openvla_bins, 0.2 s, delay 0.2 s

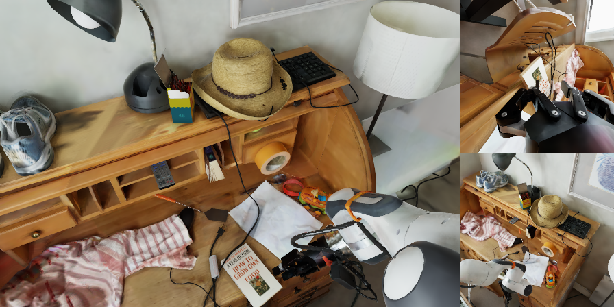R 147 350 900, -79 54 28, -58 -50 -65, 54. Camera 993, -1 -67 -74

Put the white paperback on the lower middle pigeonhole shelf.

132 145 136 131 123 166 171
